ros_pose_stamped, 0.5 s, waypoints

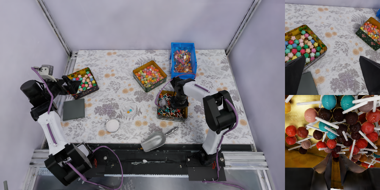R 299 -209 18, -3 7 -100, 97 24 -1, 12. L 318 377 269, 93 -29 -21, -23 -94 26, 98. Camera -157 3 960, 50 2 -87, 1 -100 -2
right_pose: {position: {x: 0.2993, y: -0.2095, z: 0.0181}, orientation: {x: -0.617, y: -0.786, z: -0.019, w: 0.031}}
right_gripper: {position: 0.0125}
left_pose: {position: {x: 0.3177, y: 0.3769, z: 0.2685}, orientation: {x: 0.778, y: -0.013, z: 0.603, w: 0.176}}
left_gripper: {position: 0.0982}

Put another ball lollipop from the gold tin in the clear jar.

right_pose: {position: {x: 0.2979, y: -0.2087, z: 0.0299}, orientation: {x: -0.617, y: -0.786, z: -0.034, w: 0.026}}
right_gripper: {position: 0.0061}
left_pose: {position: {x: 0.3177, y: 0.3769, z: 0.2686}, orientation: {x: 0.777, y: -0.013, z: 0.604, w: 0.175}}
